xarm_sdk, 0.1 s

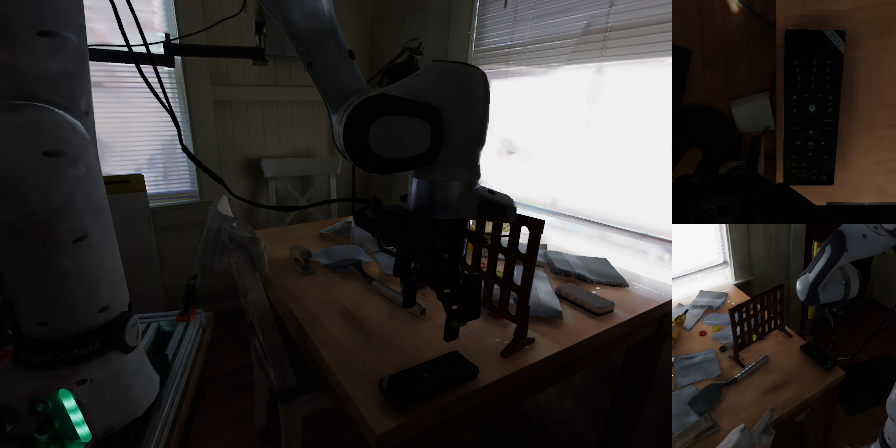R 459 -14 123, -2 0 -100, -29 96 0, 88. Camera 255 -430 422, 15 94 -31, 99 -16 0
arm.set_servo_cartesian([459.5, -13.6, 122.5, 179.9, -1.2, -162.9])
arm.set_gripper_position(849)

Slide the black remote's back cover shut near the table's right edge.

arm.set_servo_cartesian([461.0, -13.5, 127.2, 180.4, -0.1, -163.2])
arm.set_gripper_position(850)
